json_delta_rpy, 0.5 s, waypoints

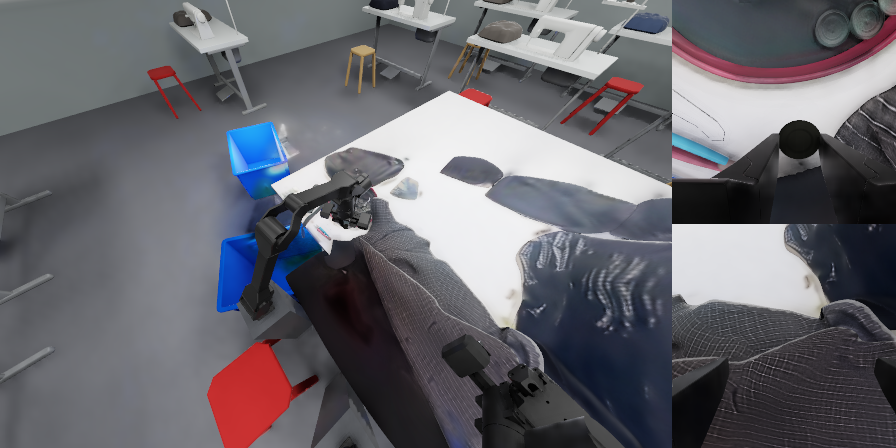R 351 -232 285, 77 -1 -64, -2 -100 -1, 86. L 415 275 63, 2 -3 -100, 51 -86 3, 20. Camera 149 -7 719, 32 41 -86, 78 -62 -1

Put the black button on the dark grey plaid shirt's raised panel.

{"right": {"position": {"x": 0.1, "y": 0.0, "z": 0.1}}, "left": {"position": {"x": 1.4, "y": -102.0, "z": 82.6}, "rotation": {"roll": -4.6, "pitch": -5.3, "yaw": -14.9}, "grip": 0.17}}
